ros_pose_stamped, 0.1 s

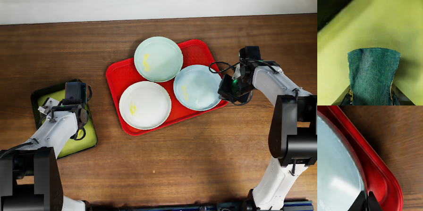R 392 -214 25, 11 27 -95, -42 -86 -30, 4. L 311 322 42, 22 44 -87, 90 -44 0, 36. Camera 26 25 889, 37 -1 -93, -4 -100 0
right_pose: {position: {x: 0.3919, y: -0.2138, z: 0.0247}, orientation: {x: -0.963, y: 0.223, z: -0.025, w: 0.148}}
right_gripper: {position: 0.0035}
left_pose: {position: {x: 0.3111, y: 0.3224, z: 0.0417}, orientation: {x: -0.821, y: -0.511, z: -0.217, w: 0.133}}
left_gripper: {position: 0.0356}

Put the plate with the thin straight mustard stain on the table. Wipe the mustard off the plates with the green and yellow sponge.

right_pose: {position: {x: 0.3908, y: -0.2157, z: 0.0238}, orientation: {x: -0.964, y: 0.224, z: -0.026, w: 0.144}}
right_gripper: {position: 0.0000}
left_pose: {position: {x: 0.3191, y: 0.3155, z: 0.0954}, orientation: {x: -0.815, y: -0.513, z: -0.238, w: 0.123}}
left_gripper: {position: 0.0291}
